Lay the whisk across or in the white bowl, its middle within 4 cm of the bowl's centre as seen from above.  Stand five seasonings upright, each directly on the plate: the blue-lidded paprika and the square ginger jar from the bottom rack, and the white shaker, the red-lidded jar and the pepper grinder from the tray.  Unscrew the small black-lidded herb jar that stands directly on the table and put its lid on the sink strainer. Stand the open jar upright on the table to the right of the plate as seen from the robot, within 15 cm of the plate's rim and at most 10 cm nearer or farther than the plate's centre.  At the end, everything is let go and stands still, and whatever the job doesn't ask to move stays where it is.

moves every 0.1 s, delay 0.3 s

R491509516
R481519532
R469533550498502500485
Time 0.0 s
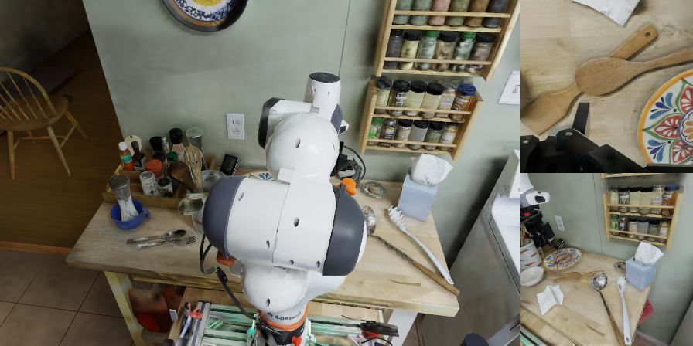C540 R537681456499600507402498517088e509591338

R459544563496504501485
R455550571495505501473
R453552576494506501483
R453550579494506502478
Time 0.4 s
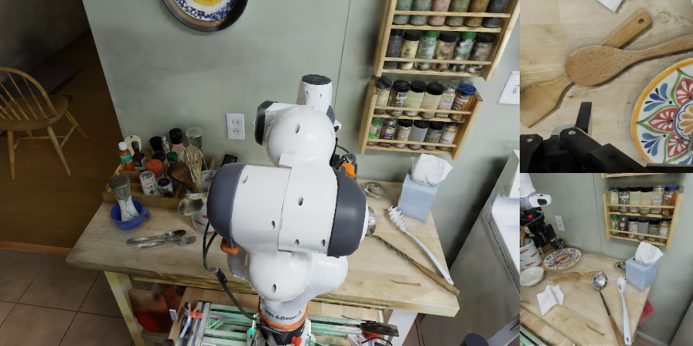C540 R534684461500600509401499517085e510589342

R452548580494507502486
R454551578495507502495
R457555575495506502500
R468558558496505501500
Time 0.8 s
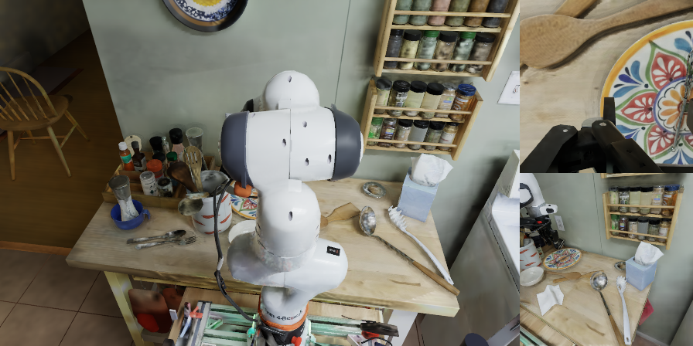C540 R520700482502600505402500522053e513582372

R480558543497503500500
R491541527
R497522516
R500505509
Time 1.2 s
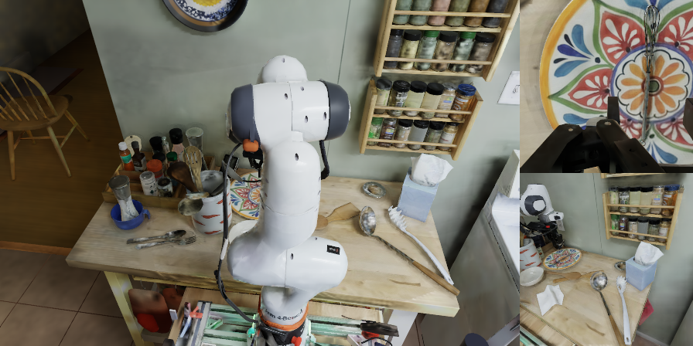C540 R507715501499600501404499527050e514585399

R501496506
R501494503
R501496501
R500498498
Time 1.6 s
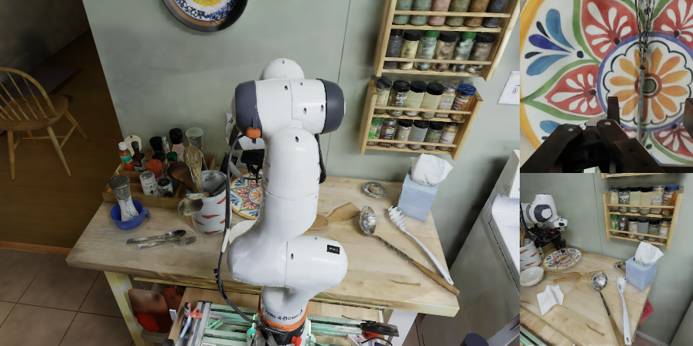C540 R506724505499600499404499527050e515590410

R500499497
R500499497
R500499497
R501499497
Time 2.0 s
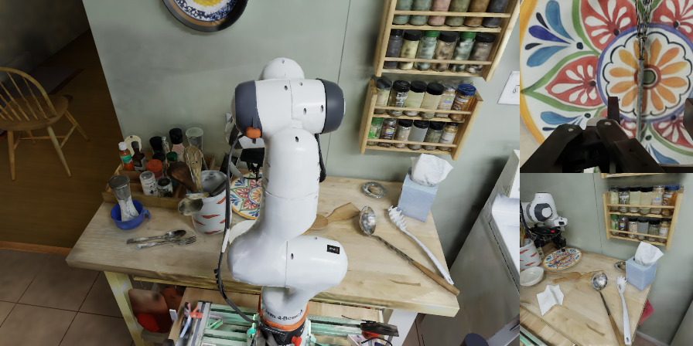C540 R506723507500600500404500528050e515590410

R501499497
R501499497
R501499497
R501500497
R501500498
R501501498
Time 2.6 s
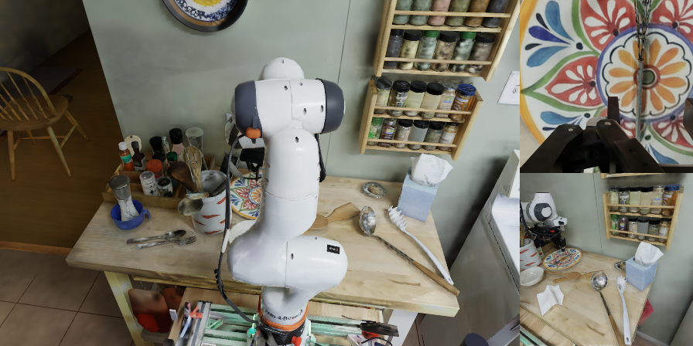C540 R506723507500600500404500528050e515589410

hold
hold
hold
hold
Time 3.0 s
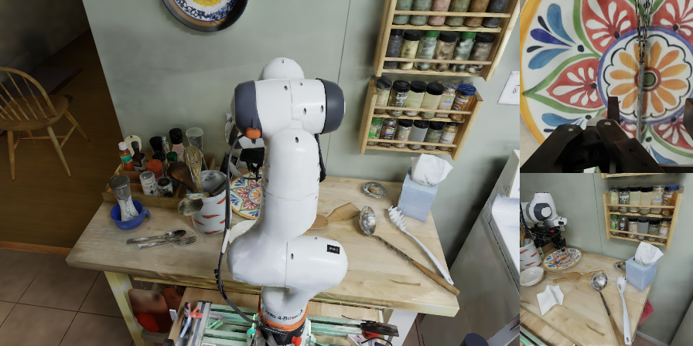C540 R506723506500600500404500528050e515589410

hold
R499514502500499500492
R498528502500499500492
R497542504501498500486
R496552507501498500491
R496552508501499500484
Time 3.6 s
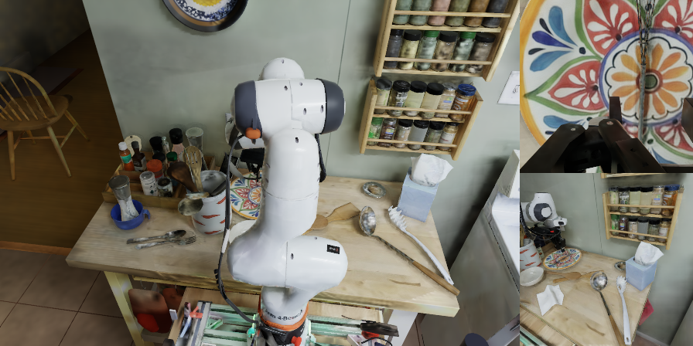C540 R506724505500600499404500528045e515590411

R496548508501500501491
R497534509501500501493
R498522510
R498512511
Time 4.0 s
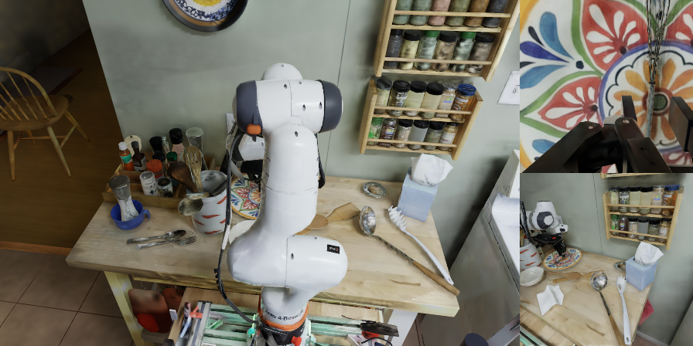C540 R506735504501600499403501526027e515593416

R498506511
R498505511502500500476
R498505511501500500476
R498506509501500500480
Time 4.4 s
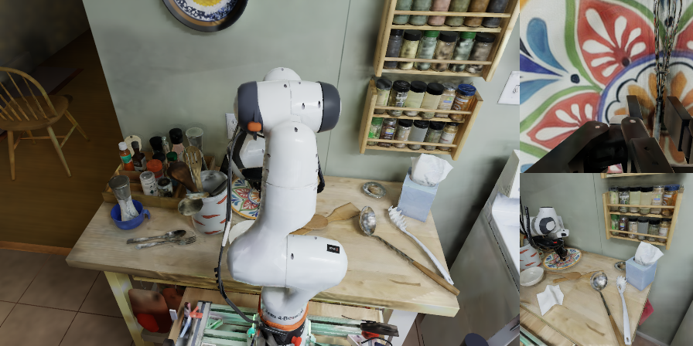C540 R506741504500600498403500526024e515595420

R498506507500500500490
R499505504
R499505501
R500505499
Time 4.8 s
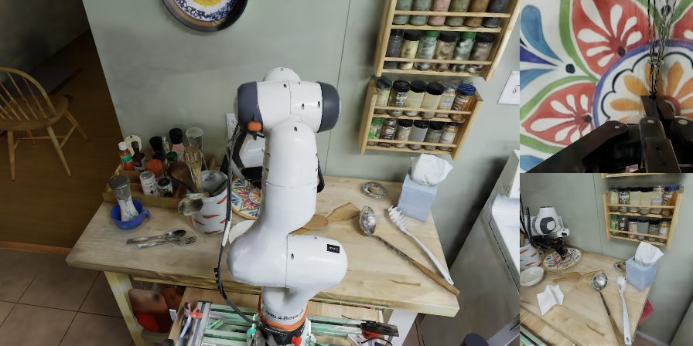C540 R505740506500600500403500526004e515596421

R500505498
R500505498
R500505498
R500492498
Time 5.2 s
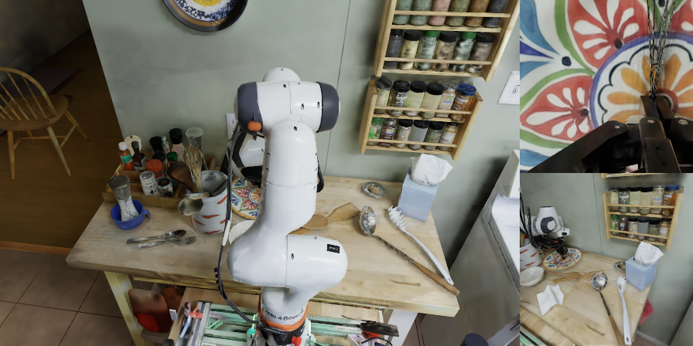C540 R505740507500600500403500526004e515596421

R500479498
R499466486499496502496
R499455473498491504496
R496448446496481508496
R495445423495473512496
R495448405496467514496
R494452397497464515496
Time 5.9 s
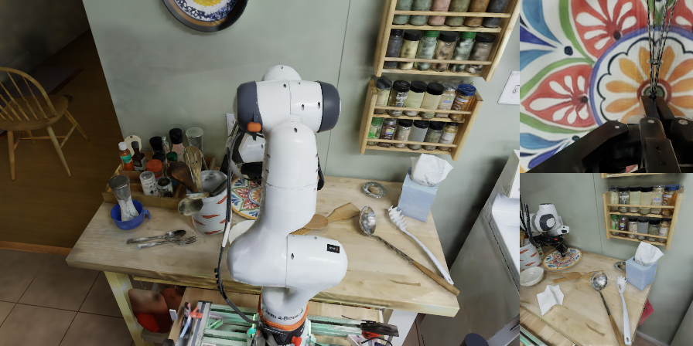C540 R505737508500600501403500523004e515595420

R490458393498462517496
R487462393499460518496
R485471401500462518496
R483478409501465518496
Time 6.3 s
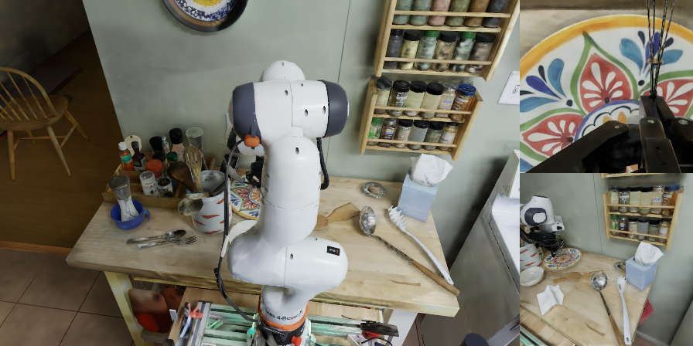C540 R502724486487599492401486491004e514586399

R483496432502475514496
R485511453503484510496
R488525470502491507496
R490534482502495505496
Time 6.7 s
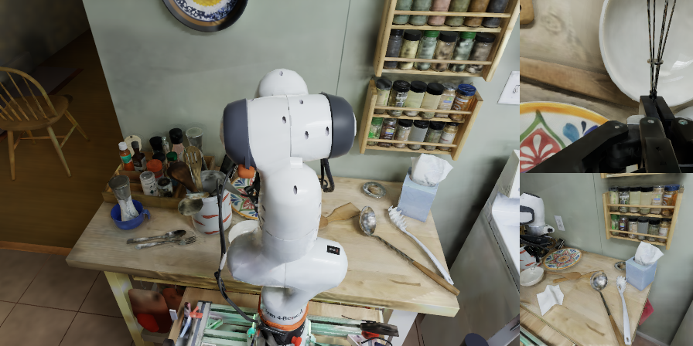C540 R499717461476595482414471458004e512582379

R493532489502497504496
R495527494502498503496
R496517496502499503496
R497508497502499503496
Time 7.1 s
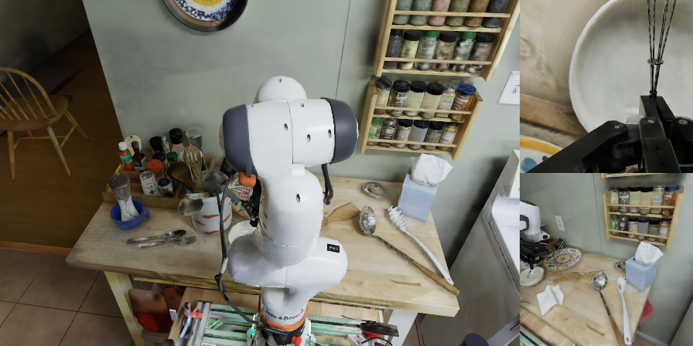C540 R496723453474594480420467449004e512582377

R497502497502499503496
R497498498502499503496
R497498498502499503496
R497498498502499503496
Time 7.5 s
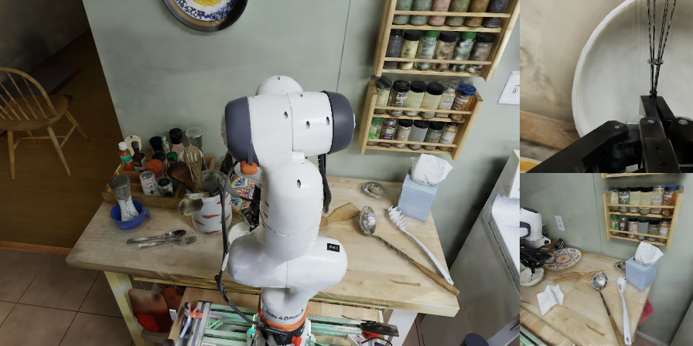C540 R496729452474594480421467449004e513582383

R498498497
R499498497
R500498497
R501498497
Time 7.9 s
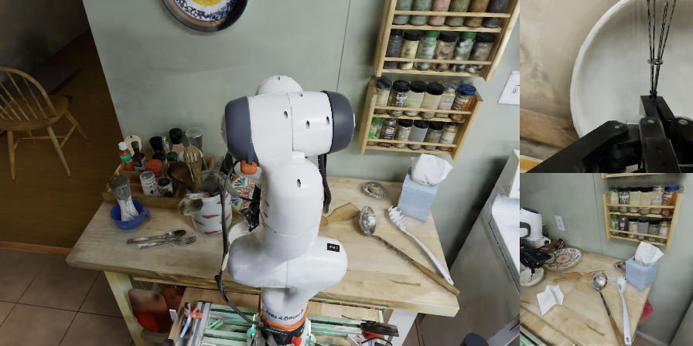C540 R495729452472594480422466448004e513582383

R501499497
R501499498
hold
hold
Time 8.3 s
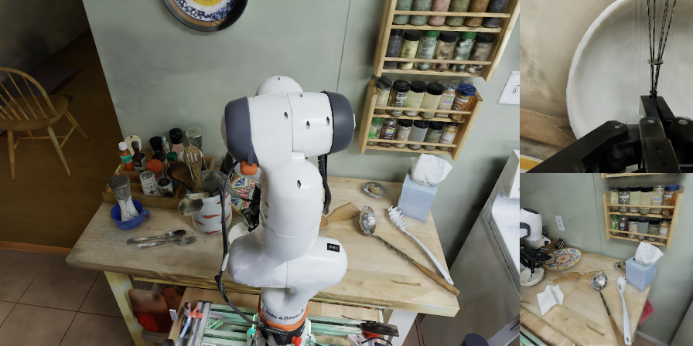C540 R495729452471594481422465448004e513582382

hold
hold
hold
R500500501500501500518
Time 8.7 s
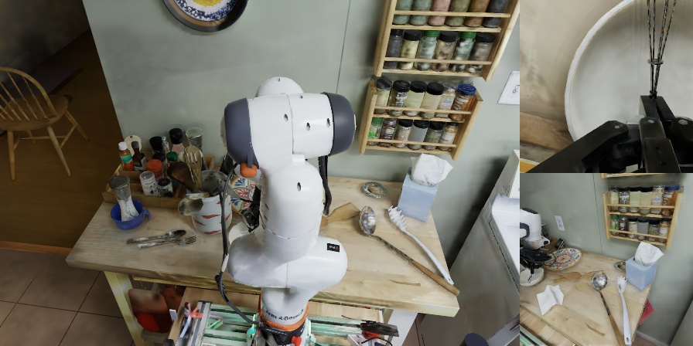C540 R495729451471594481422466448004e513582381

R500501501500501500518
R500500501500500500517
R500499501500500500507
R503485503
R506471504
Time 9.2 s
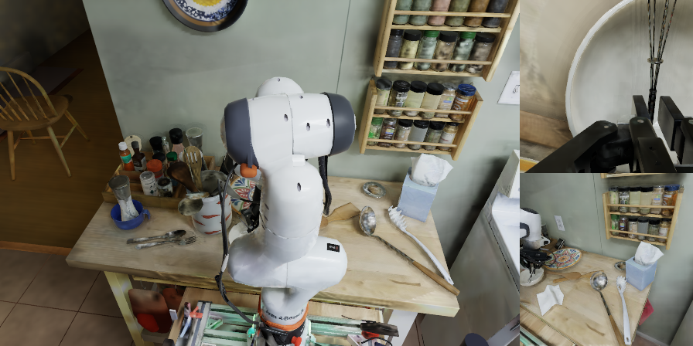C540 R495729451471594482422466448019e513582381

R513452511500501500500
R521438515501501500500
R537435529504503501500
R549438540507505502500
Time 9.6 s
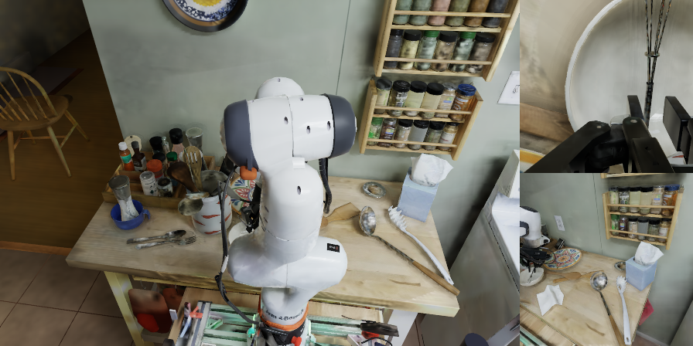C540 R495726452471594482422466447022e513582378

R562450548510507503507
R569461552511506504507
R575472552512505504511
R577478551512505504506
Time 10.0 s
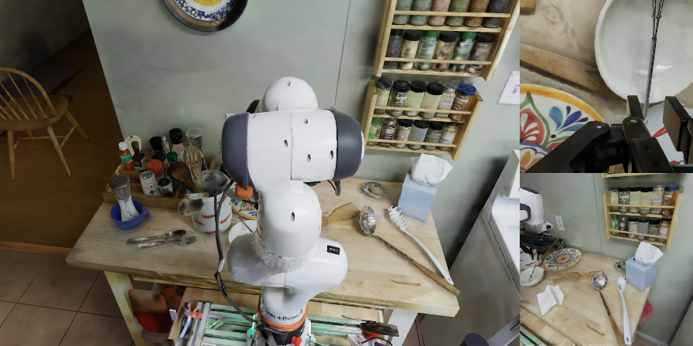C540 R503708462468594491421468447023e513582368

R580482549511505505510
R582484549511505505505
R585483544511505504509
R587481539510505504505
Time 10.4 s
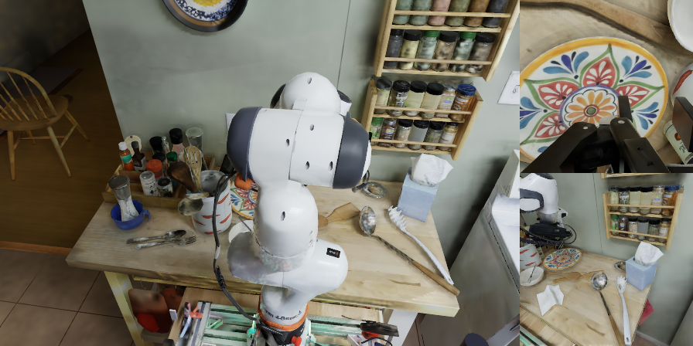C540 R524696477464593509418473449036e516582369

R588478531510505504509
R589475525509504504505
R590473519509503504510
R590472516508503503505
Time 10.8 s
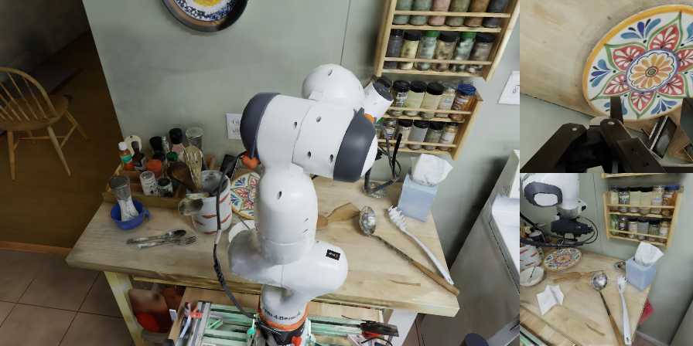C540 R549689488462589526416478451046e520582376

R590471512508503503509
R589471510509503503505
R589471507509503503506
R590471505510503502500
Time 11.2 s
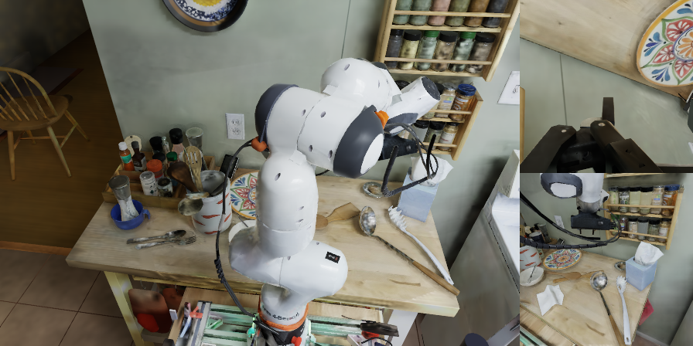C540 R574678493461583540413482454057e525583382

R590471502510502502500
R590471501511502502500
R590471499513503503500
R590471498514503503500
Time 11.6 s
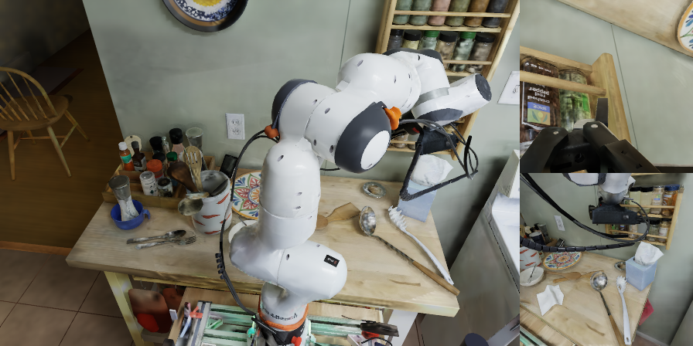C540 R596666493462577551411485456064e530584388

R590471496515503503500
R589472495516503502500
R588472496518503502500
R587472496519503503500
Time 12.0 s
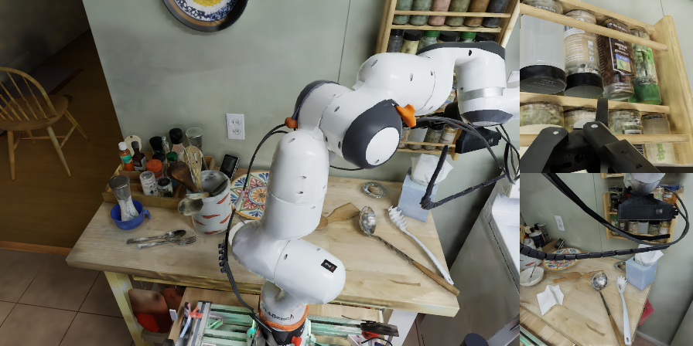C540 R624651491465564569408491461064e541589396

R579476502519502503500
R571481508518502503500
R546495521512499502500
R524507532506498502500
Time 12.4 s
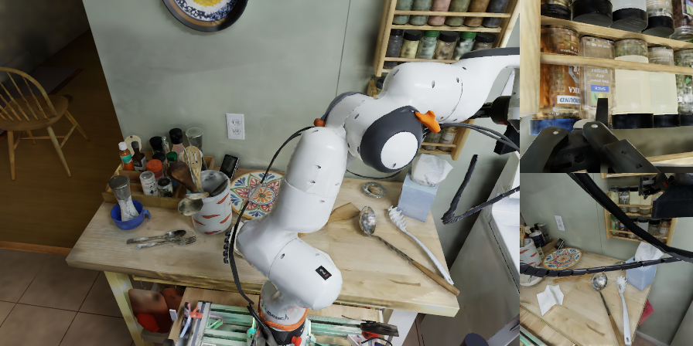C540 R649635488470544584405498467064e554596400

R508514530501496502500
R502515523498497502500
R503515512497498502500
R504515506497499503500
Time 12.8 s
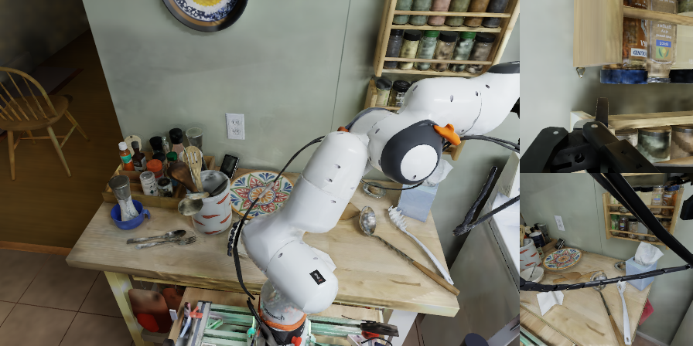C540 R663628491472530591405502470064e565604401

R505515504497500503500
R505516504497500503500
R504515504497499503500
R503512503
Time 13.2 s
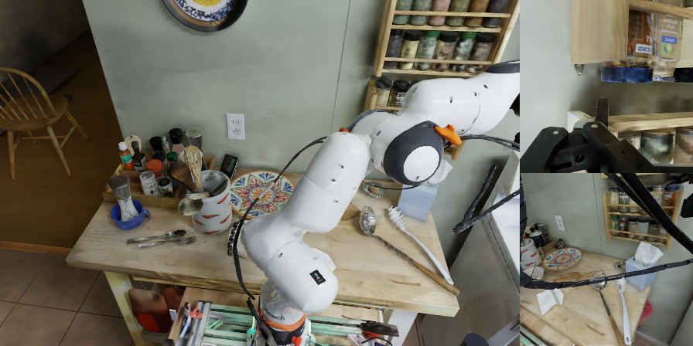C540 R662628494471529591405504468064e566606403

R502506501
hold
R498497498
R497496498
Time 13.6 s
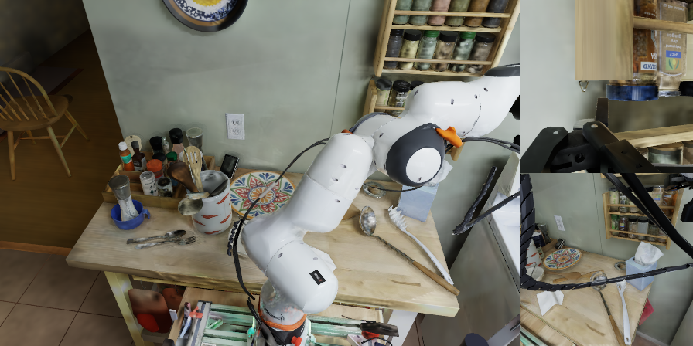C540 R664632496470531590405500469064e568608404

R497497499
R497499499
R497500500
R498501500
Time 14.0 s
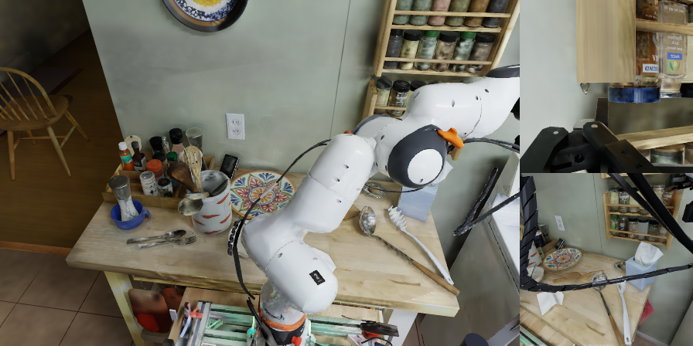C540 R664632496469531590405500468064e569609404

hold
hold
hold
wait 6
R499498500
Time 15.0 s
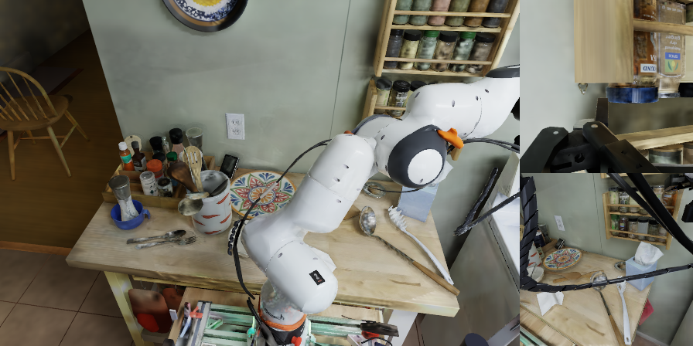C540 R664632496469531590405499468064e569609404

R499498500
hold
hold
hold
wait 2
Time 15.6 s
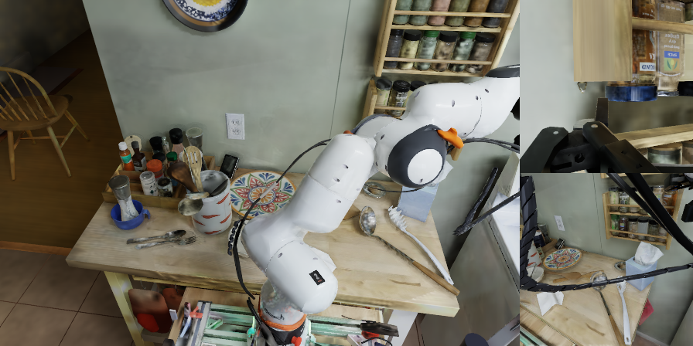C540 R664632496469531590405499468064e569609404

hold
R498502512
R495502524
R492503538
R490504547
R491504543
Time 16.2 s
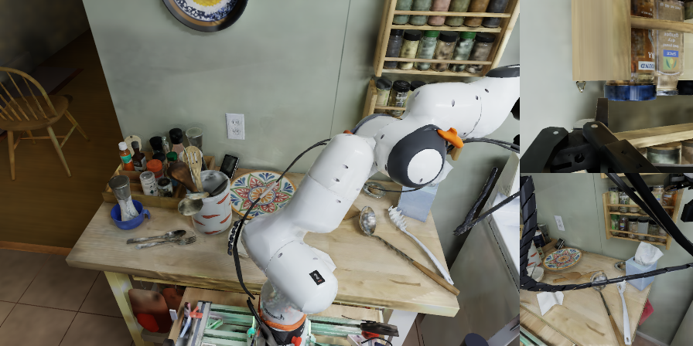C540 R663632496469530590405499467064e569609404

R494503536
R498503528
R501503523
R503503517
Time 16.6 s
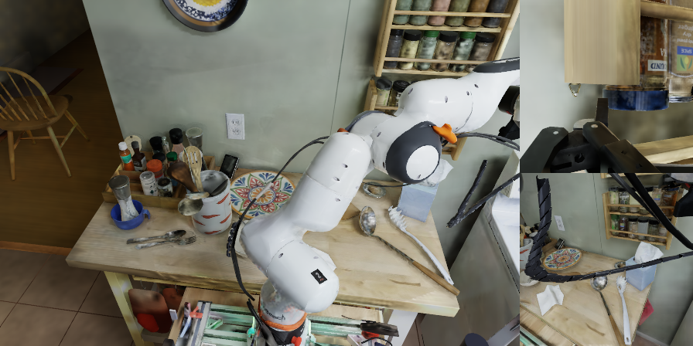C540 R659632508468530590406501467064e567609407

R503503513
R504503509498501501460
R505502508498501501460
R504502507498501501460
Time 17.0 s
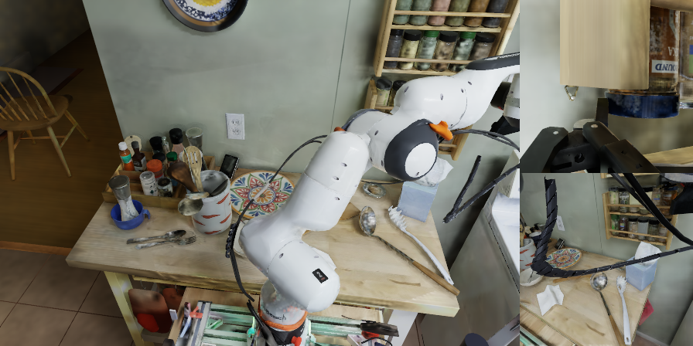C540 R657633513469530590406501467064e566609409

R503503507498501501460
R504503506498501501460
R504503505499500501460
R504503503
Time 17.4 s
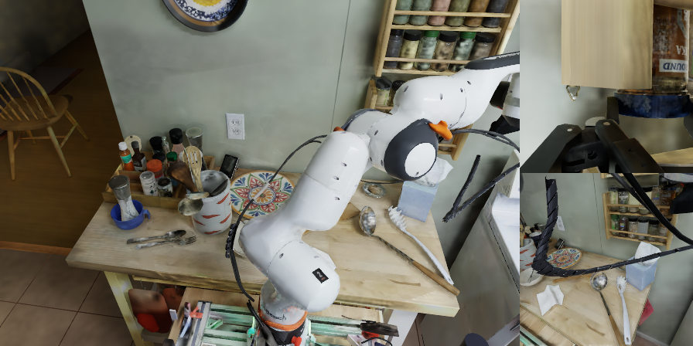C540 R657633514470530590405501468051e566609409

R503503501
R502503499
R501503498
R501503498
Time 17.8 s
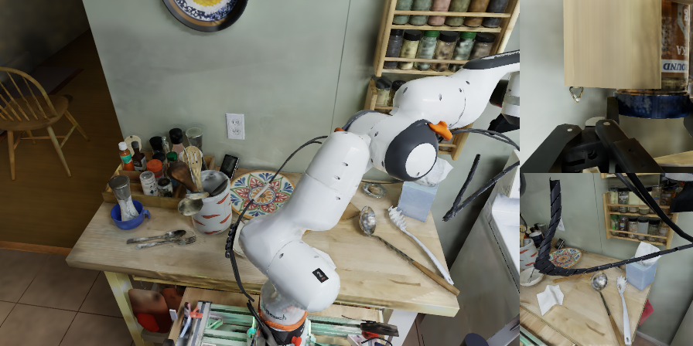C540 R658633516470531590405500468051e567610410

R501503498
R500503498
R500503498
R500503498
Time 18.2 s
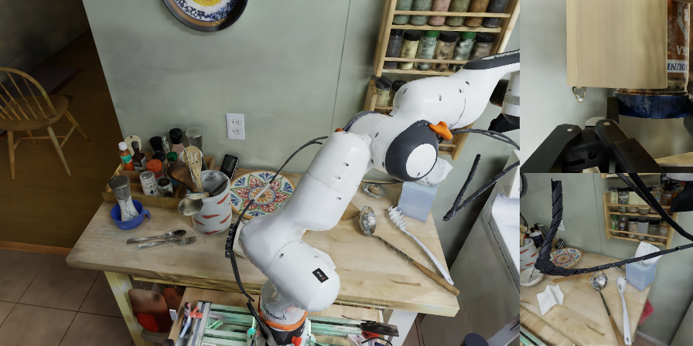C540 R658633516470531590405500468051e567611410

R500503498
R500503498
R500503498
R500498499505504499490
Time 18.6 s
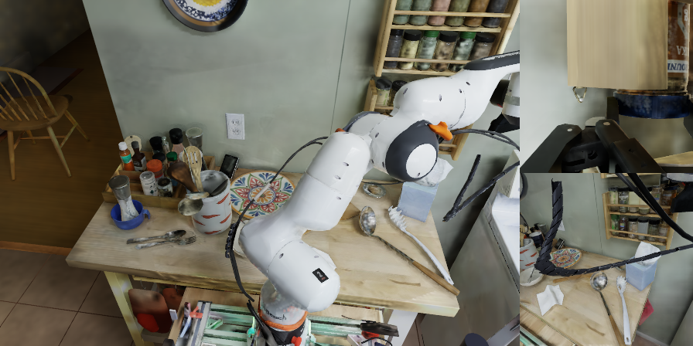C540 R658633516470530590405500468051e567611410

R500493499511509499490
R500489496519513498490
R496485493524515498490
R492483486528515498490
R492480479531515498490
R491478473532514497490
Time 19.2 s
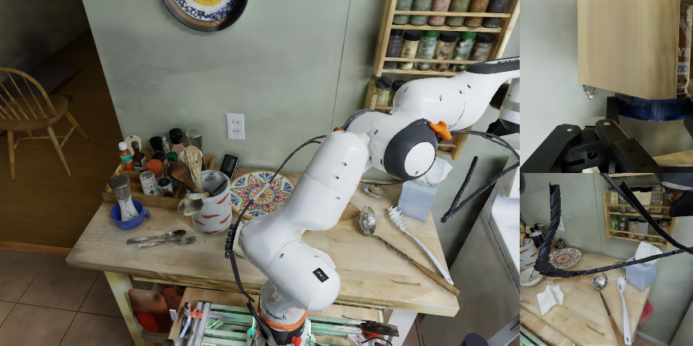C540 R660632516474522594404501473051e566609410

R491476469533512498490
R491472464534510498490
R490469462534509498490
R490465458524506497490
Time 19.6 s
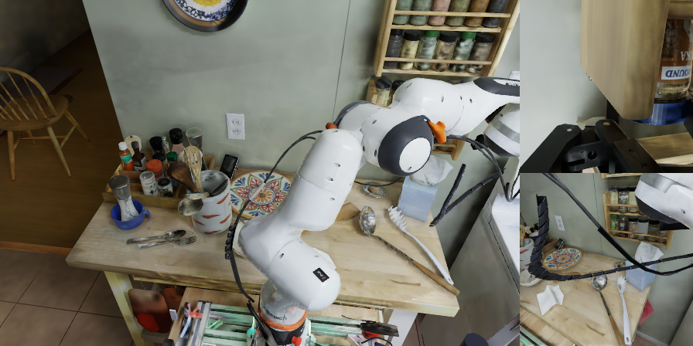C540 R660632513483498599402506483051e561604407

R490463456513504497490
R489458453505502497490
R488454449501502497490
R480455439499501498490
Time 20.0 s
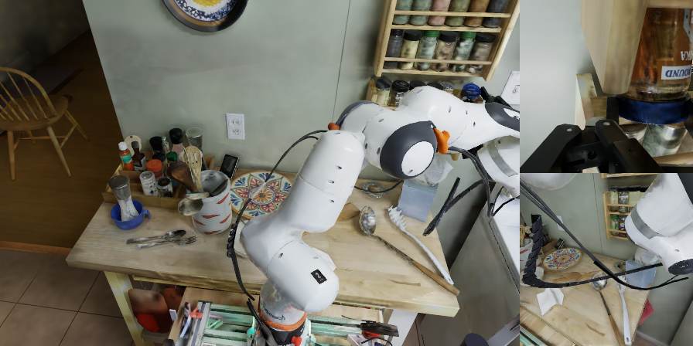C540 R659629504488469594401511491051e561603404

R471457431497500499490
R455471438496497499490
R439483449494495499490
R419502473493491499490
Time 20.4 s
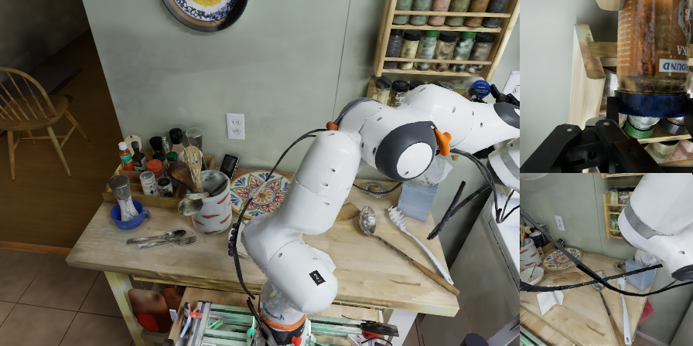C540 R657621491487469594401514491051e558598398

R405516492491489499490
R398527507491487498490
R396533515491487496490
R398536520491488495490
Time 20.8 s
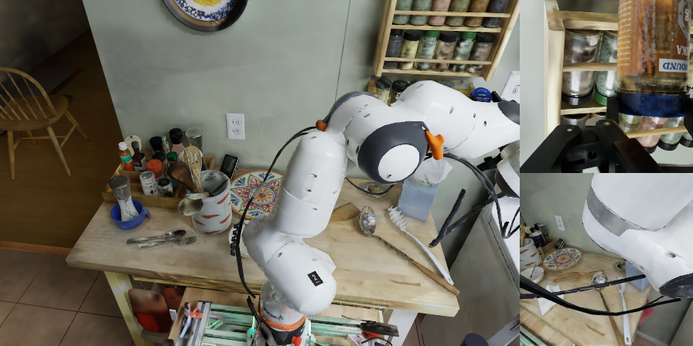C540 R647620477483477596402514486051e550591390

R402538521491490495490
R403538521491490495490
R404538519491490494490
R404537518492490494490
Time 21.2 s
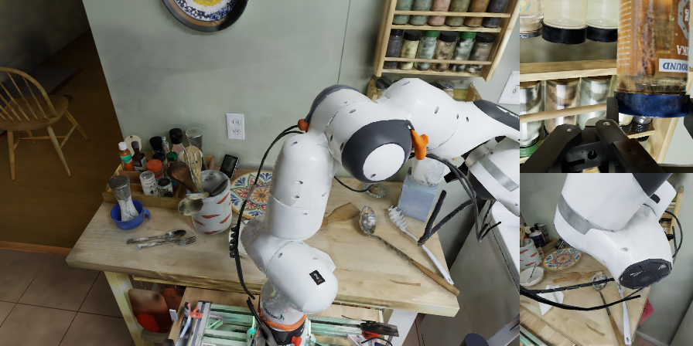C540 R625631480471486595405512472051e542587387

R405536518492491493490
R405535518492491493490
R405534518491490493490
R404532519491490493490
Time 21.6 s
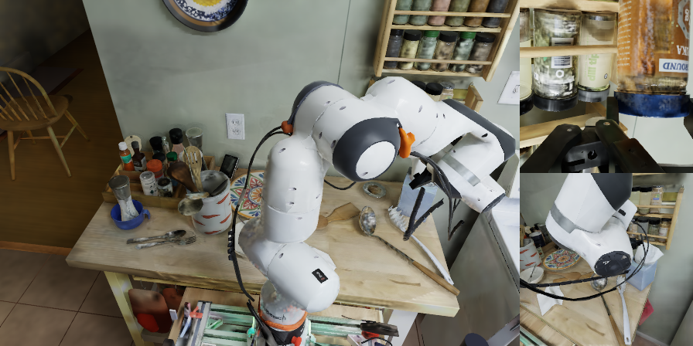C540 R598648488459496591409510460051e535585385

R405531520491489492490
R406528522492489492490
R408526524492489492490
R411523528492490492490
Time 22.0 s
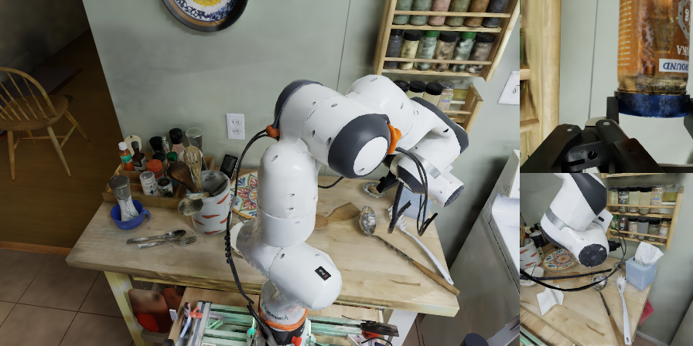C540 R574661496450506587414507450051e529583385

R413521532492490492490
R415520534492490492490
R417521536491490493490
R422528537490490494490
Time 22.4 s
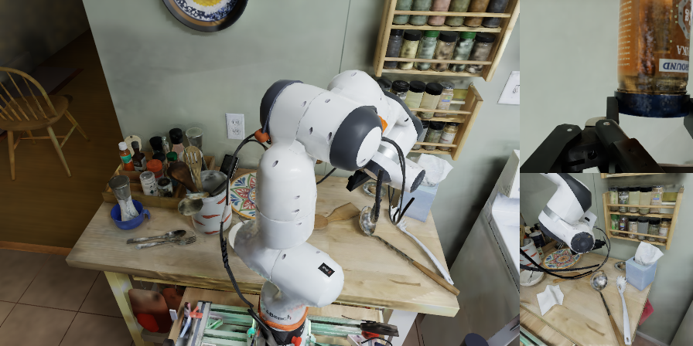C540 R548673505440517578421505439051e525583387

R427534540490490495490
R439547535492492496490
R450557530494494497490
R468561519496496498490
